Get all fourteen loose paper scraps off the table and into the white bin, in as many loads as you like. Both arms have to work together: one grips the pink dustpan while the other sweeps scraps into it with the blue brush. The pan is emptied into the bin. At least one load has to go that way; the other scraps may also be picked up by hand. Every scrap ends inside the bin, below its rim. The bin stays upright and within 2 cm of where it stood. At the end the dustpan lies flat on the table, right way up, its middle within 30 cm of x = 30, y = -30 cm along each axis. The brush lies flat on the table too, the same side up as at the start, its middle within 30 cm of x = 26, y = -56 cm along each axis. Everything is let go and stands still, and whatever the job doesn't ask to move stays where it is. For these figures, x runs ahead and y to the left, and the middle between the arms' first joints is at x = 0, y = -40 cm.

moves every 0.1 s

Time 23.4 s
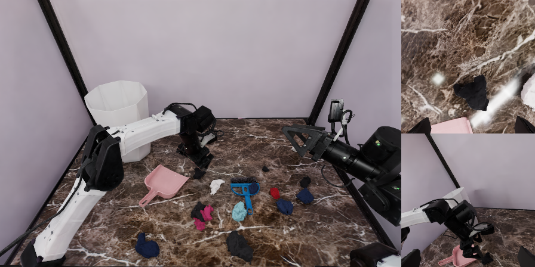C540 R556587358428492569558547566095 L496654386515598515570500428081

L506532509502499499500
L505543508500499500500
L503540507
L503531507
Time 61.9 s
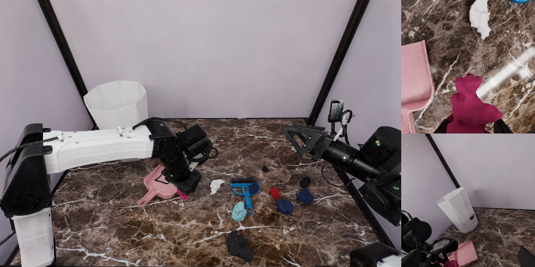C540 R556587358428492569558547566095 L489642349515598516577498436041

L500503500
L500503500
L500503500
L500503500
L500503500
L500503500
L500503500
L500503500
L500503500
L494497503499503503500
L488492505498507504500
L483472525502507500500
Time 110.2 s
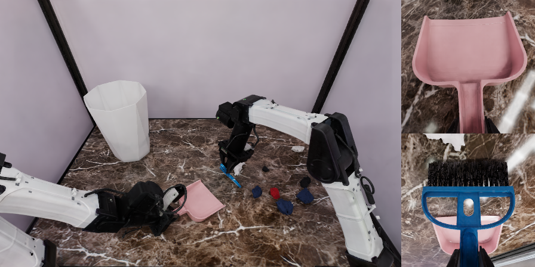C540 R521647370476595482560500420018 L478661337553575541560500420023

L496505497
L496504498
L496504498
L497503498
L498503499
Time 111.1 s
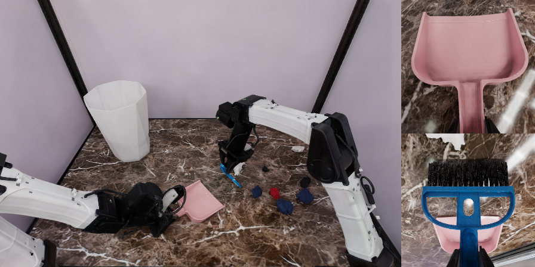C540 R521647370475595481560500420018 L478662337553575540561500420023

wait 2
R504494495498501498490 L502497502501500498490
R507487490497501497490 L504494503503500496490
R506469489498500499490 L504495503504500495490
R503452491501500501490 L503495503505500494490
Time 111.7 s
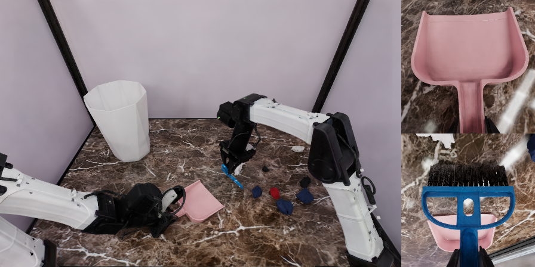C540 R523646368477595479560497420018 L477662336553575540561500420023

R502446502506499503490 L503494503505500493490
R503447511510499503490 L503494503506500493490
R520466517510500498490 L503493503506500493490
R537486522509501492490 L503493503507500493490
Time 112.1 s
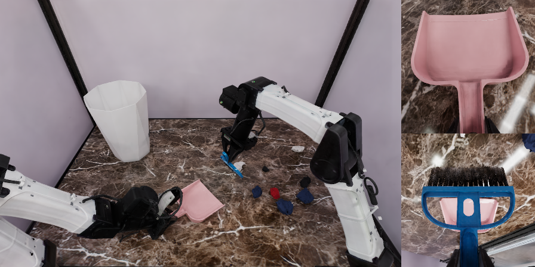C540 R523631369473595485560504420018 L477663336557571542561499420023

R562502533509504486490 L504492503507500493490
R581508544510507482490 L504491503508500493490
R591511550511507480490 L505490504508500492490
R593510551511507480490 L506489505509500492490
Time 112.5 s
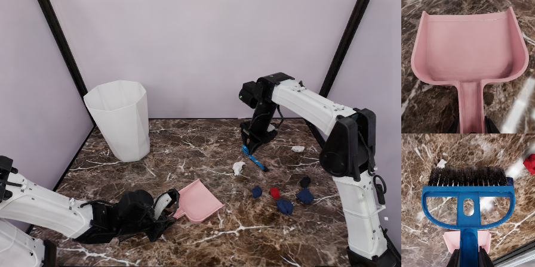C540 R544634381484598492554501416018 L476663335560567544560498420023

R591510550511505479490 L507489505509501492490
R590509549511505479490 L508489503509502492490
R590511550510505478490 L506500495506511497490
R590514552510505478490 L503511487503519503490
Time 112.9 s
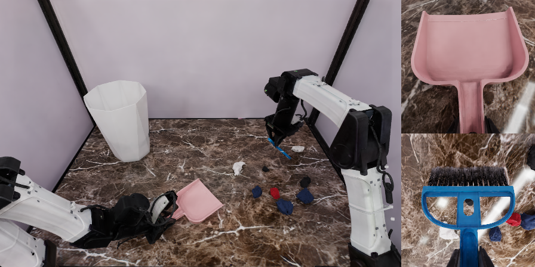C540 R567635391497600499547500412018 L476664335563564545560498420023

R587517557510505480490 L509506513499523506490
R584520558510505481490 L515501540496525507490
R573525554508504487490 L519496570494519509490
R564531548507504492490 L518494587495514510490
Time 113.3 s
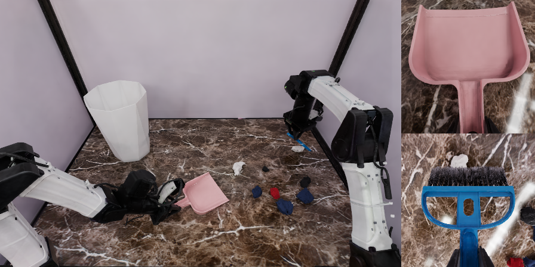C540 R594641406511599505539500408018 L480664350566568531545497411023

R546536533502502497490 L521494567497511511490
R532539521499501500490 L524493546499509511490
R519531514 L521494522501508509490
R511524512500499501490 L518494512503506507490
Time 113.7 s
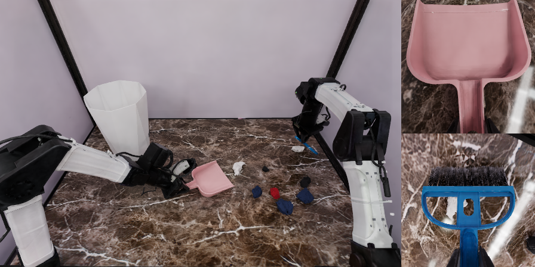C540 R604649410509600503536499407018 L486663364562575524541495409023

R506516510 L512495508504504504490
R505515507 L509495507505503503490
R505514506 L507496507505502502490
R506513506 L507495508506502501490
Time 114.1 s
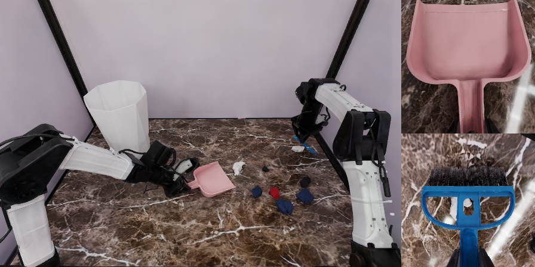C540 R603650411507600503537500407018 L487663364560577522540495408023

R507513505 L507495508506502501490
R507513505 L507495508506502501490
R507512505 L507495508506502500490
R506508504 L504496507505501500490
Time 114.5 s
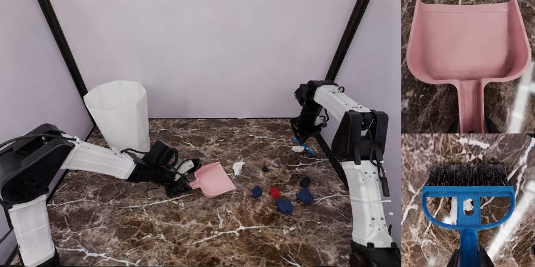C540 R603653412508600503538499407018 L488663364560577522538497407023

R505503503 L502496506504500499490
R504500502 L502496506503499499490
R503499502 L502496506
R502498501 L502495506
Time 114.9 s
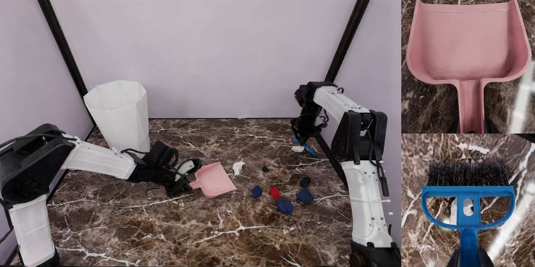C540 R604653412510600503537499407018 L488663365560577522537498407023

L502495505
L502495505
L502496505
L502496505
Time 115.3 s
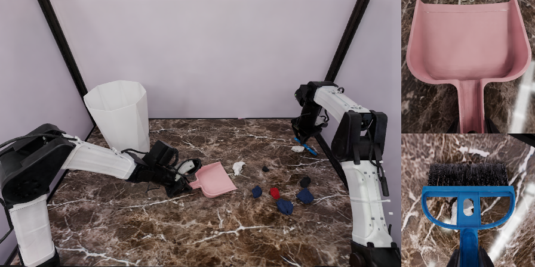C540 R605653413510599503537499407018 L488663365560577522537498407023

L502496504
L501496504
L501496503
L501496503
L501496503
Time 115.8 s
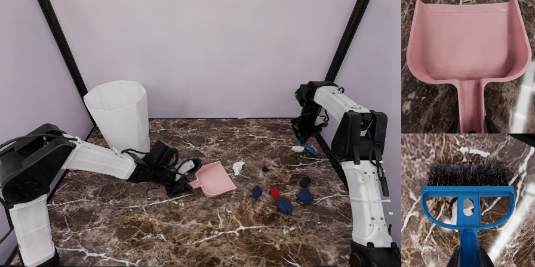C540 R605653413510599503537499407018 L488663365559577523538499407023

L501496502
L501496502
L501496501
L501496501
L502497501
L502497501
L502497500
L502497501
L502497501
L501497501
L501497501
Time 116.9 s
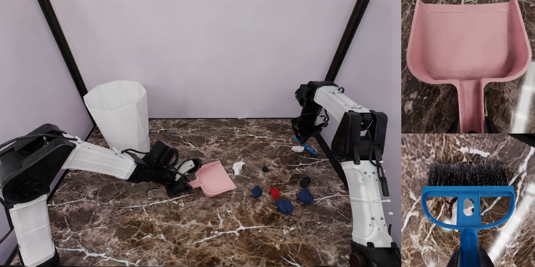C540 R605653413510599503537499407018 L488663365559577524538500408023

R493499498499501502490 L507491505504501492514
R488499495499502504490 L512485508508501486509
R476497489497502507490 L513486507509502482507
R467496482495501509490 L507493500507502482500
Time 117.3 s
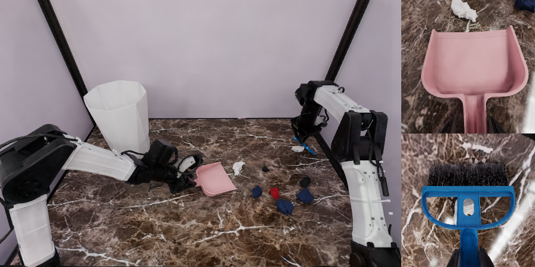C540 R603653413507600504537501407018 L492659369567568530538504407032

R457493476493501512490 L498506493503502486500
R450489471491500515490 L493514490500501489500
R447482471491501519490 L493515490498501492500
R447478472491502522490 L494515490497501495500
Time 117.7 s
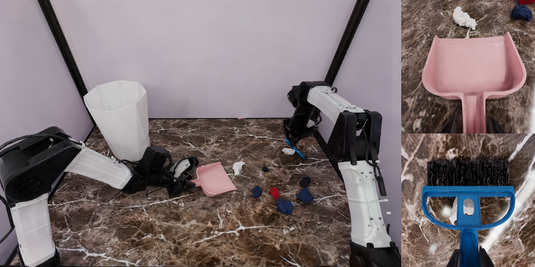C540 R592653409496600498538500408018 L491660368573560533538504408032

R447477475492504523490 L496511491496502497469
R445476478493504523490 L496509492496502498469
R443478478494504519490 L495511491496502499477
R441480477495504516490 L495511491496501500477
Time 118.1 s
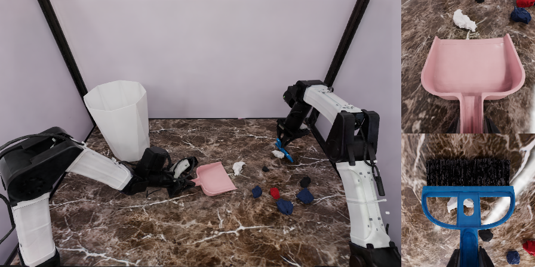C540 R579650405479598493537501407018 L491660368574558533538503408023

R439483473496503511490 L494513490495501500477
R439486469496502507490 L493514490494501502490
R443489471497502505490 L491517489492501505490
R448491474498503504490 L489521487491500508490
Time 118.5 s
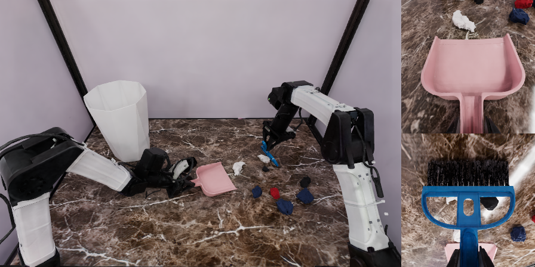C540 R562648397474596489538500408018 L491660368575557532538503407024

R455493478499504503490 L490518488490500511490
R460493480499505503490 L490515489490500514490
R462492481499504502490 L493511491490500514490
R462492481499504502490 L495507492491500513490
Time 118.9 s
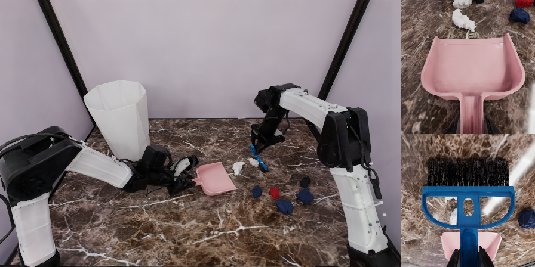C540 R550648393474596489538500407018 L492659369574560531537502407024

R462493480499504502490 L493509492492500512490
R462493479499504502490 L491511491493499511490
R463493478499504502490 L490512489494499510490
R463492479499503502490 L490513489494499509490
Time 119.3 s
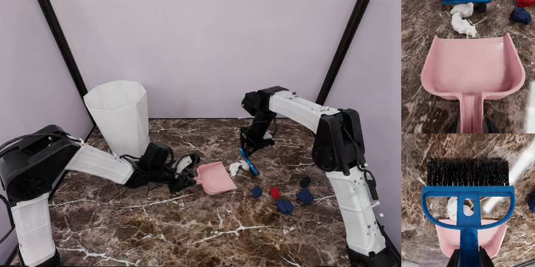C540 R541648389473596489537500407018 L492659369573562530537501407024

R464493479498503502490 L490513489494499509490
R464493479498503502490 L490513488494500509490
R464493480499503502490 L490513489494500509490
R464493482499503502490 L490513489494500508490
